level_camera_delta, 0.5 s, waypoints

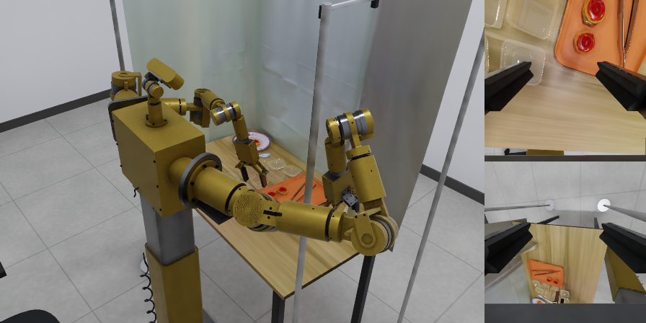R 305 948 1065, 22 96 18, -78 28 -56, 91. L 57 1205 1594, 23 97 3, 77 -16 -62, 85. Camera 1284, 0 56 83, 100 0 0

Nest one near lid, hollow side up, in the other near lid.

R500500500 L397501608498516525501
